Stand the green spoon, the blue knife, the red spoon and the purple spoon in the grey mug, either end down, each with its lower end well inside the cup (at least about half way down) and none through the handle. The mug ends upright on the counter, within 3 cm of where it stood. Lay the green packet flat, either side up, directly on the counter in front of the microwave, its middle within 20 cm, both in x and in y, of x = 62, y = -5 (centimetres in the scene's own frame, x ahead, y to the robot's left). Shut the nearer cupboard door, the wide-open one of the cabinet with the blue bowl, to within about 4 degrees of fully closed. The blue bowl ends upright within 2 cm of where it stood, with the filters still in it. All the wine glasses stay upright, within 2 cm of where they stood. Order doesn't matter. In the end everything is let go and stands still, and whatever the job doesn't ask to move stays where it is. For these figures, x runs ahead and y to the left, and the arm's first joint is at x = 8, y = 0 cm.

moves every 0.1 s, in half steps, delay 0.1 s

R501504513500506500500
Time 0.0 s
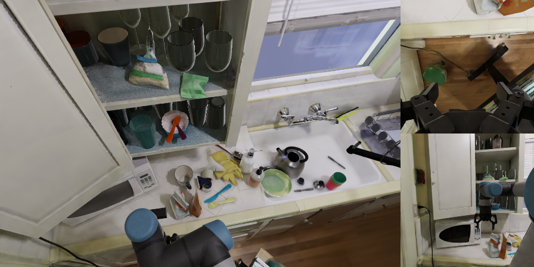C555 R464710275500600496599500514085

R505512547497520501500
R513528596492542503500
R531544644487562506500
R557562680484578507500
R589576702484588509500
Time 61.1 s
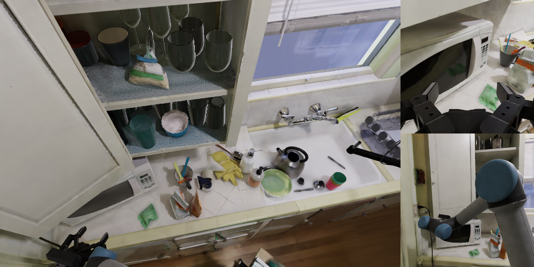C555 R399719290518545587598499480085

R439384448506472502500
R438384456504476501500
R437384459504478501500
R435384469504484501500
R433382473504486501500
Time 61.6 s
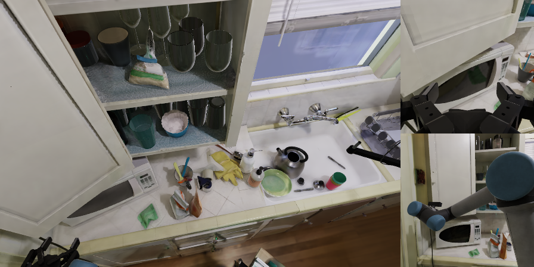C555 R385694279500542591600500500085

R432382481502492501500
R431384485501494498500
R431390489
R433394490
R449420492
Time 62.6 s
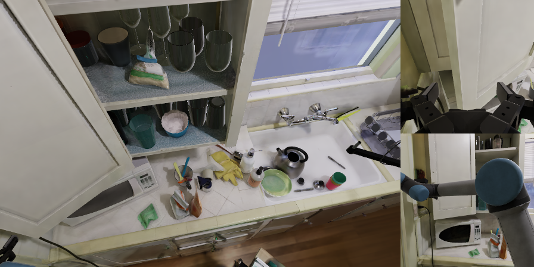C555 R363659275494540591600500506085

hold
R501500529500506500500
R511500580498520499500
R516498604498526499500
R513498570500518500500
R506498524
hold
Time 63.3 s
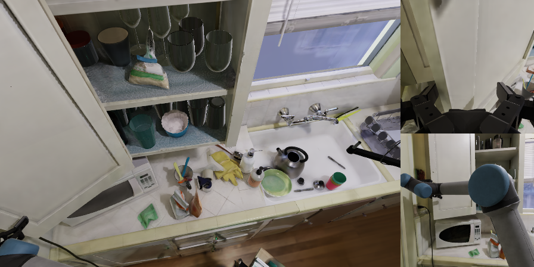C555 R365659288505541591600500494085

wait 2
R509498495
R528496479497502501500
R559492455496504500500
R594490432496508500500
R623488418497510501500
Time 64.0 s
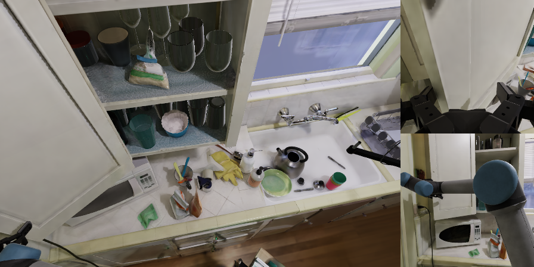C555 R372658283507542590600499493085

R648490411497512501500
R666494409499512502500
R678500412500512500500
R678504423502510501500
R669508434504510501500
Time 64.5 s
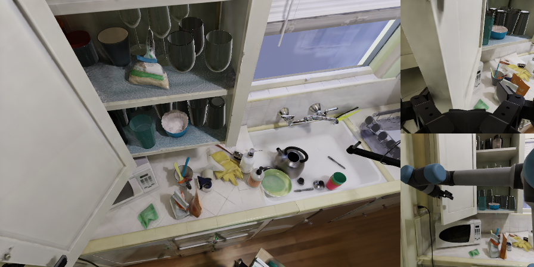C555 R406658264515543589599499484085

R648510449504508501500
R616508463504506500500
R574506478
R534502490
R510500497
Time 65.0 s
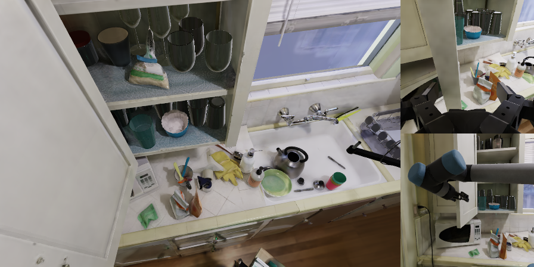C555 R433660254519541589598500479085

hold
hold
hold
hold
R517498507500502500500
R558492523500506500500
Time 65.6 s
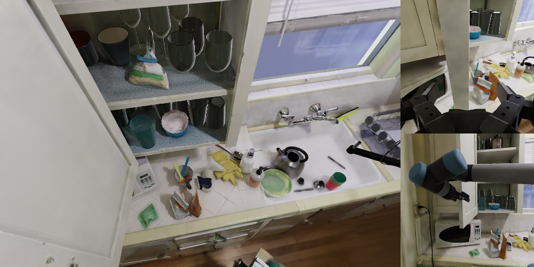C555 R434660254519541589598500479085

R612486543500510500500
R659486555500514500500
R686492553500518500500
R691504540500518500500
R675516525500518500500
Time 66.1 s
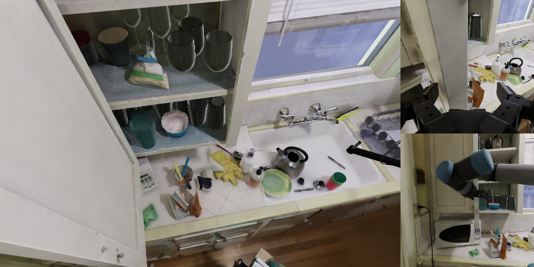C555 R464658264528541587595499470085

R641522514502514501500
R590516506502510501500
R540508501
R508500501
hold
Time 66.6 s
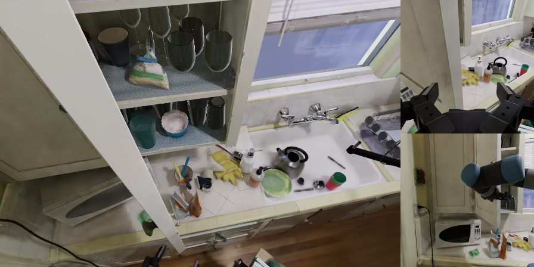C555 R487661266535540585592500462085

hold
hold
hold
R510500508499504502500
R519500516497508501500
R526500521497510501500
